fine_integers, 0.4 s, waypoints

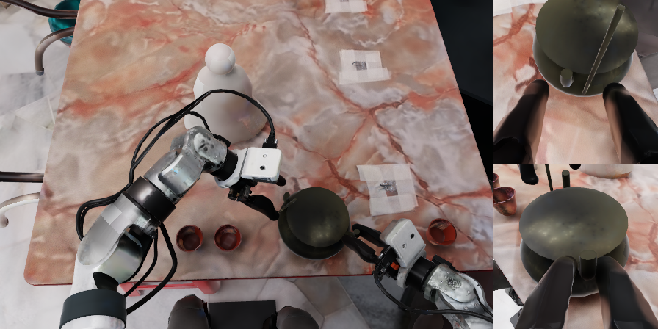R 230 -195 421, 65 63 -43, 69 -72 -1, 11. L 299 -70 425, -21 -68 -70, -96 27 2, 43. Camera 76 -11 1059, 41 -1 -91, -3 -100 0
22976,-19547,42060,-21921,-8720,-13774,1095,29894,-6973,42543,14724,-19331,5992,4332

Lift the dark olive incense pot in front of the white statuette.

22975,-19548,42060,-21939,-8718,-13746,0,29449,-8112,40643,14839,-19298,5952,4566
